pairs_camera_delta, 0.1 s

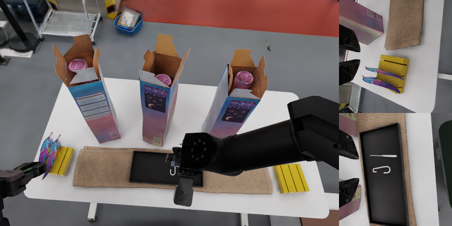R 34 172 823, -11 26 96, -98 -18 -6, 35. L -424 167 757, 11 -15 98, -99 1 11, 15. Camera 937, 5 -50 -86

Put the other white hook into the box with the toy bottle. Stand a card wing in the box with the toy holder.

R: position x=-13 y=+24 z=+29 rotation rx=+2.1 ry=+1.8 rz=-5.1 grip=+1 | L: position x=-31 y=+24 z=+26 rotation rx=-3.3 ry=-4.1 rz=+8.0 grip=+1
